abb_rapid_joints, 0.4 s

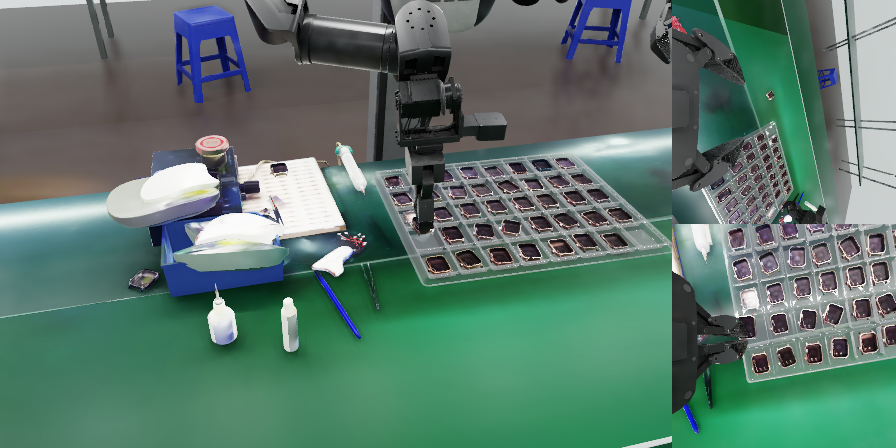R joints -49 -36 74 -106 7 74 59, 410 -151 47, 3 8 -100, 98 -19 2, 3. L joints 33 9 61 -139 0 45 -76, 267 459 247, 76 -28 -59, -36 -93 -2, 92. Camera 1150 -482 650, -78 18 -60, 22 98 0
T_ROB_R: MoveAbsJ [-49.5,-36.1,73.8,-105.8,6.9,73.8,59.4], vmax, fine, tool0;
T_ROB_R: g_MoveTo 3.2;
T_ROB_L: MoveAbsJ [32.5,8.7,60.9,-139.3,0.1,44.6,-76.2], vmax, fine, tool0;
T_ROB_L: g_MoveTo 92.4;

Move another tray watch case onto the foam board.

T_ROB_R: MoveAbsJ [-52.3,-56.5,83.5,-127.3,1.6,67.8,52.2], vmax, fine, tool0;
T_ROB_R: g_MoveTo 0.0;
